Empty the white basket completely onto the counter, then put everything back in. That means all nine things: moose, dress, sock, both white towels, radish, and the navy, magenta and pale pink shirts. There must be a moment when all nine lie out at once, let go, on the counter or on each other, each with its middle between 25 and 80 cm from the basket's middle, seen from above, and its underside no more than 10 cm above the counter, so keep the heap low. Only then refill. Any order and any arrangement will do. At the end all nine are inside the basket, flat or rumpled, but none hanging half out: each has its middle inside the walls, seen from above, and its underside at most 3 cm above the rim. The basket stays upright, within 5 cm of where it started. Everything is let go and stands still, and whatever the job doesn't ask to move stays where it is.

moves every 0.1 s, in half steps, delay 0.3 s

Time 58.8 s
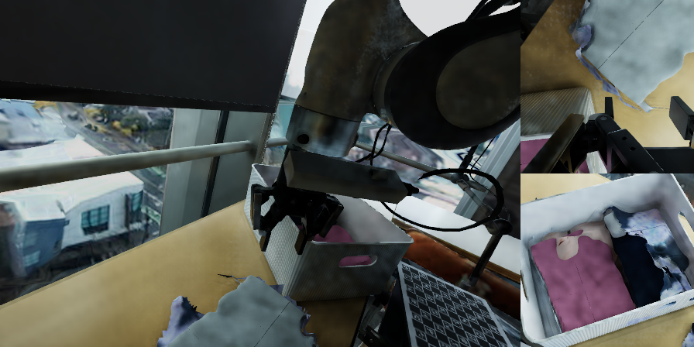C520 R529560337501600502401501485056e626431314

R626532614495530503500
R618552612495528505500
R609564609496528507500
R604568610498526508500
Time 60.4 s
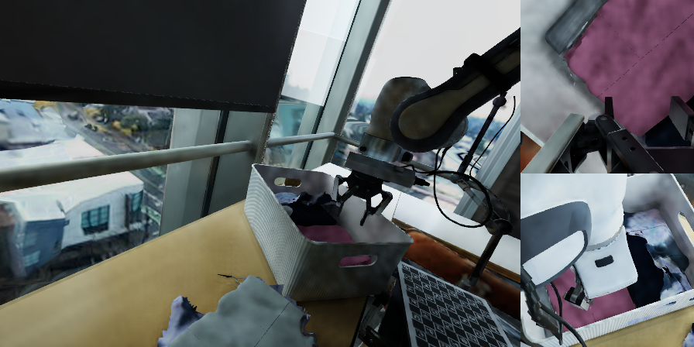C520 R581572394503600501407502538056e638429328

R499504504
hold
hold
R497500497
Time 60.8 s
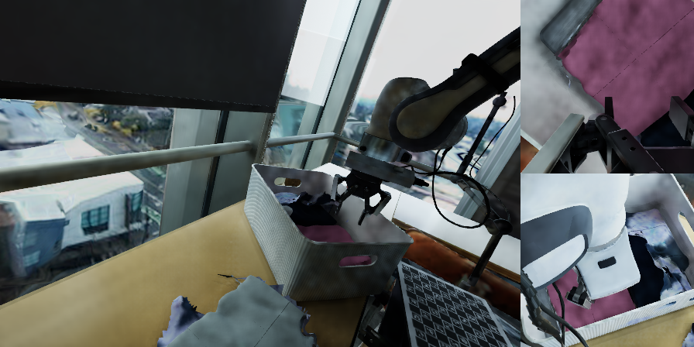C520 R580572395500600501407500537056e637429328

R497498495
hold
hold
hold
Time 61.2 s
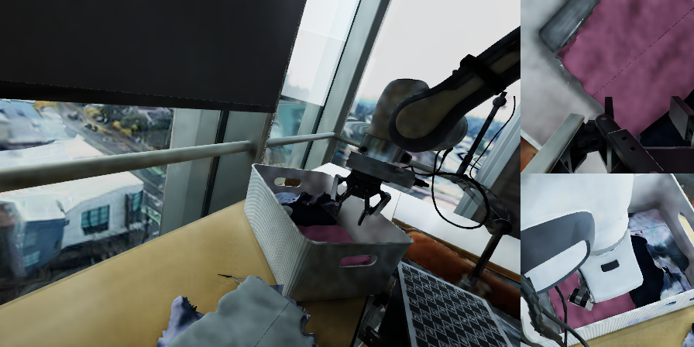C520 R580572395500600500407500536056e637430329

hold
R499528498
R493556494500498498500
R493578494
R493588494500496498500
R495574497
R496556501
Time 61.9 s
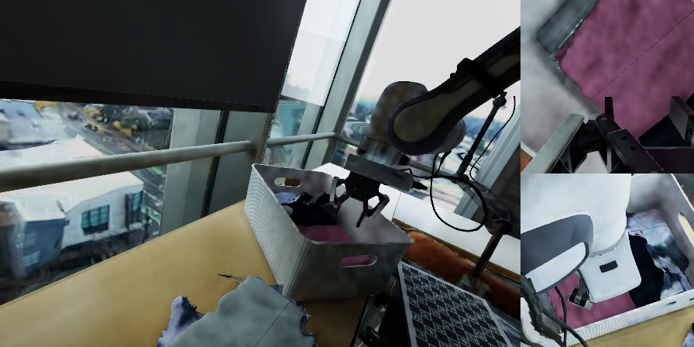C520 R579575395499600500407499536056e636431330

R495538505
R494528507
R495520505500498500460
R495516505500498500460
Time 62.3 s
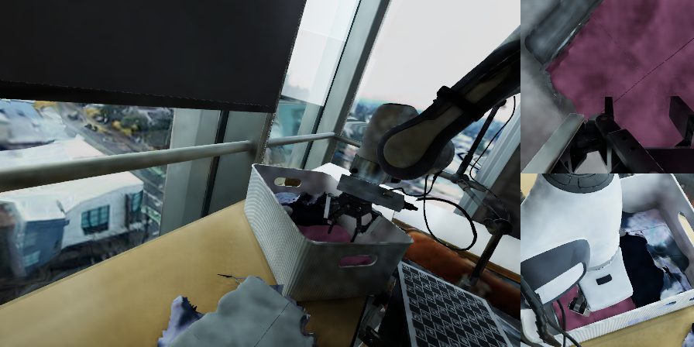C520 R579586393500600500406500535056e631435334

R497514503500498500460
R502518499498498500460
R505520497498498500467
R507522496499498498476
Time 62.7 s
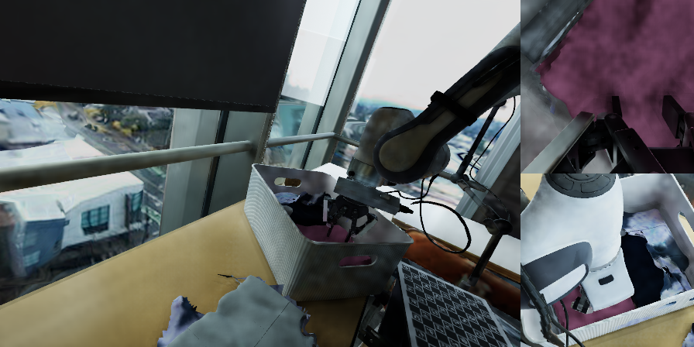C520 R578587394500600501406499535039e629437335

R506522493499498498486
R506522493499498498491
R506522493499498498491
R506522493499498498491
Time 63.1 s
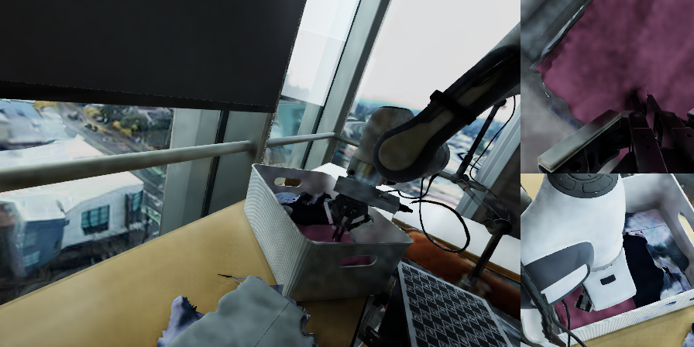C520 R578587395499600501406499535009e629437336

R506522493
R506522493
R503494495
R503468497
R499418496
R497370495
R494324492
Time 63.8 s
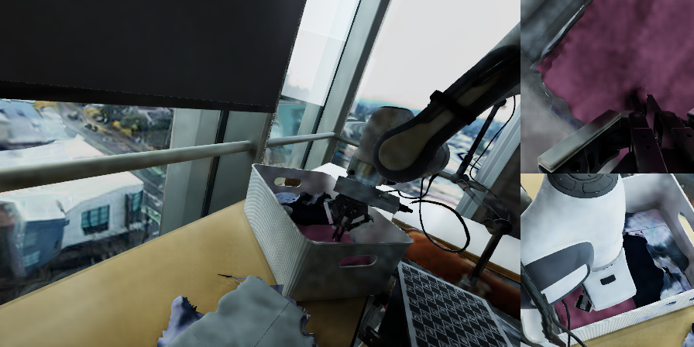C520 R578587395499600501406499535009e630436335

R495298488
R498290483
R501292480
R503300480501502494491
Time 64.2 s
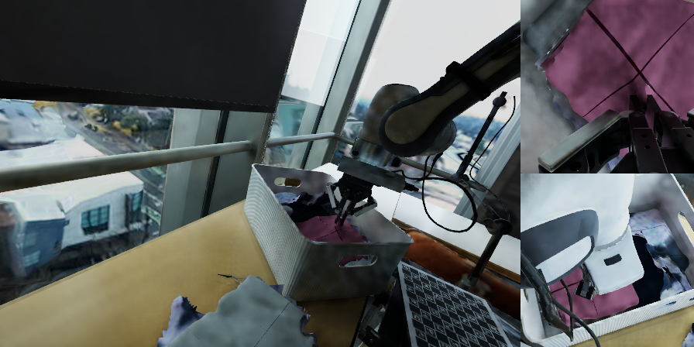C520 R575572396498600500406498534009e636431330

R503306480501504494491
R489312477501504494491
R476316473501504494491
R445338457503502495491
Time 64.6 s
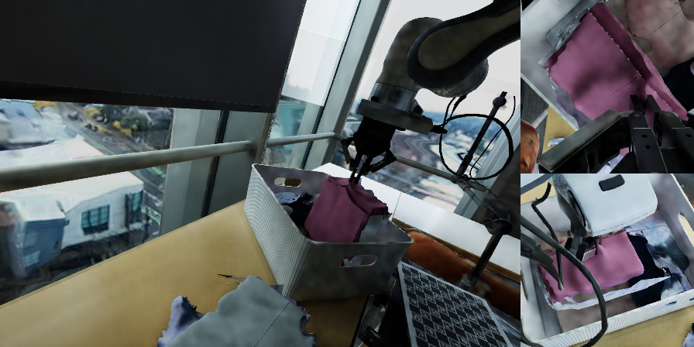C520 R573542394497600499405498532009e648423318

R417356444504500493491
R385400430502490492491
R365432423502478490491
R351468422502470490491
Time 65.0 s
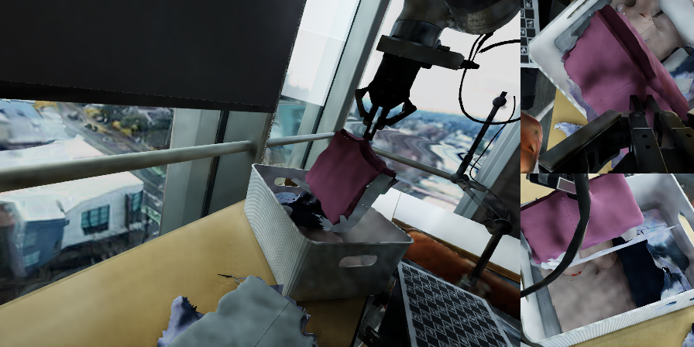C520 R567515390496600499405496531009e655421311

R341492425502468490491
R338508429502466490491
R337512433502464490491
R339520435504462493491
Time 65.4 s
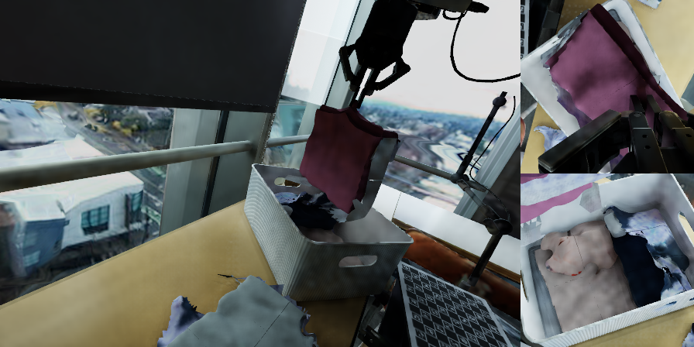C520 R547503376496600500402496518009e650422311

R339528435504460493491
R342548438504460493491
R344564439504458493491
R351588444504464493491
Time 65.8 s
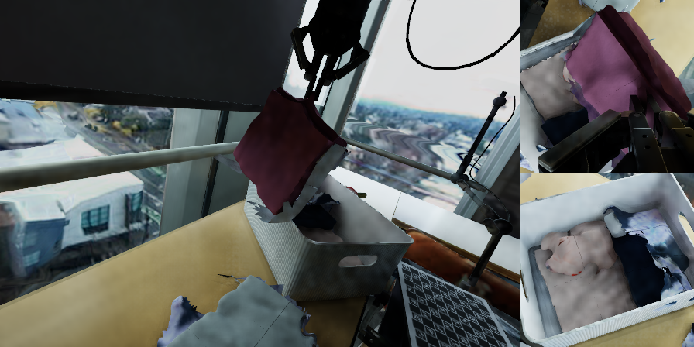C520 R523505362496600499400496499009e635427315

R358606448506468493491
R368622453506480493491
R373632454505488495491
R379640457505494497491
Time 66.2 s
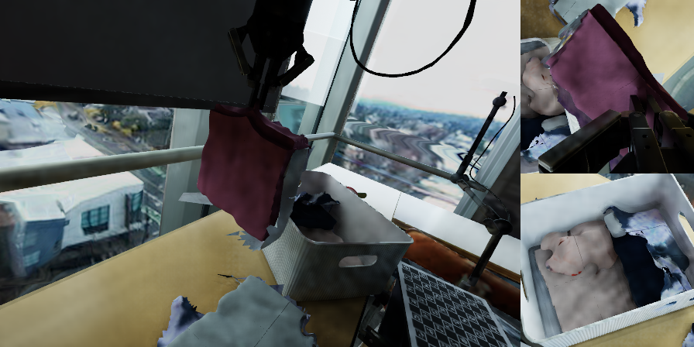C520 R502514350497600498402497479009e619437319

R380644460507500498491
R410652480508502500491
R439660497510504500491
R487652542510504500491
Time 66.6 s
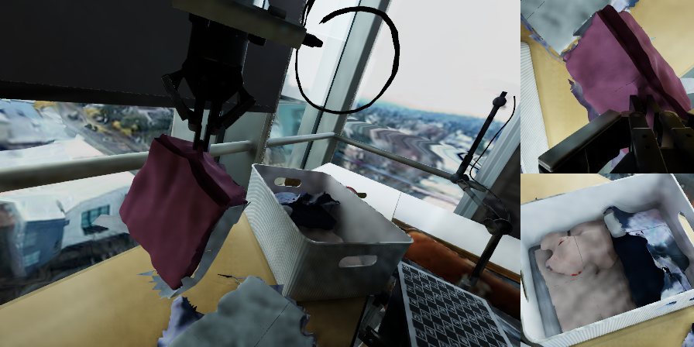C520 R486534341500600496404499471009e603453320

R525638580511506499491
R553620608509504498491
R575610620507502498491
R578604608507498498491
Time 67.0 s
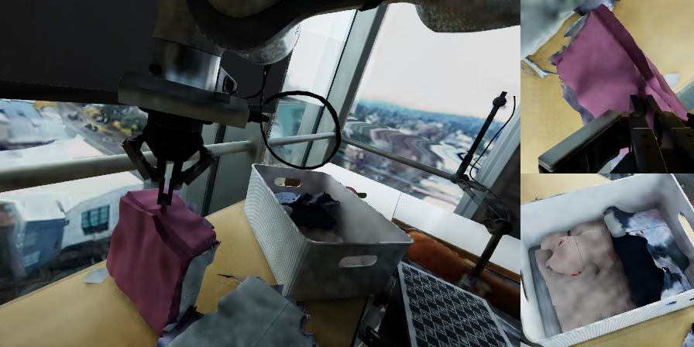C520 R478558341499600497404498471009e595467321

R574602591507498498491
R555598553507496498491
R535598523507496498491
R518586500507494498491
